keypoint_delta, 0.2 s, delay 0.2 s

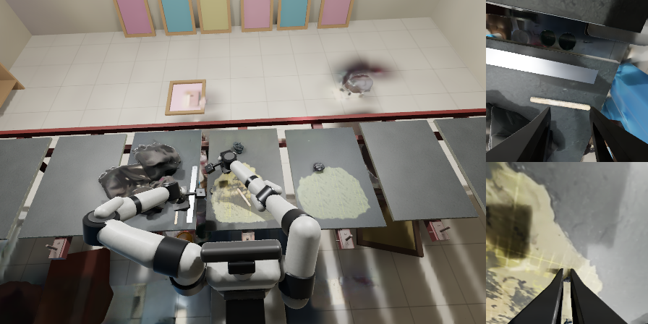R -109 1184 670, -1 100 0, -37 0 93, 7. L -293 1094 444, 0 100 0, 22 0 -98, 38. Camera 1196, -2 85 52, 100 2 0

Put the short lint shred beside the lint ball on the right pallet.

R499493499501500507506500495 L500500500501500496499500504
